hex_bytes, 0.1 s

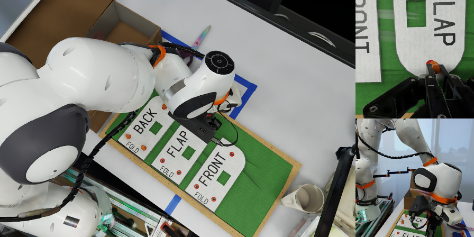R 15 990 263, -13 98 -16, -78 0 62, 12. Camera 1051, -5 96 28, 100 5 0

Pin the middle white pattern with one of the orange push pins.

7F97FE826800800800FFF
